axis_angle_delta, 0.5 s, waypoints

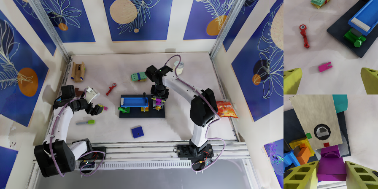R 282 -111 121, 0 -1 -100, -29 -96 1, 33. L 260 249 142, 47 -55 -69, -75 -66 1, 85. Camera -169 -15 949, 51 1 -86, -2 -100 -2

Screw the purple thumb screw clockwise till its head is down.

right position: 0.0 0.2 -0.2; rotation: 0.05 0.02 -1.00 17.6; gripper: 0.0
left position: 0.0 0.0 0.0; gripper: 8.5
